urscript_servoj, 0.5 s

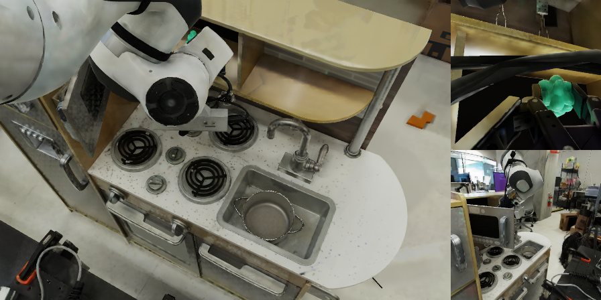R joints -2 38 8 -99 108 163 -128, 771 82 311, 69 40 -61, -49 87 1, 33. Camera 282 -281 950, 45 26 -86, 50 -87 0
servoj([-0.0285, 0.6662, 0.1409, -1.7207, 1.8876, 2.8448, -2.2416])
rq_move(155)

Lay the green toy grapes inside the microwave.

servoj([0.0305, 0.9132, 0.1206, -1.4077, 2.0985, 2.9134, -2.3693])
rq_move(255)
